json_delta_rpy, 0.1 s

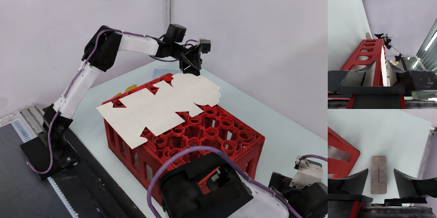R 384 -368 93, 79 33 -51, 40 -92 3, 86. L 506 124 218, 8 -100 -4, -11 -4 99, 39. Camera -179 -491 817, 49 58 -65, 77 -64 1

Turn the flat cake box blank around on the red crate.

{"right": {"position": {"x": -0.4, "y": -0.1, "z": 13.1}, "rotation": {"roll": -0.1, "pitch": 0.4, "yaw": 0.0}, "grip": 1.00}, "left": {"position": {"x": -0.2, "y": -5.0, "z": 0.9}, "rotation": {"roll": 0.0, "pitch": -0.3, "yaw": -0.4}, "grip": 0.46}}
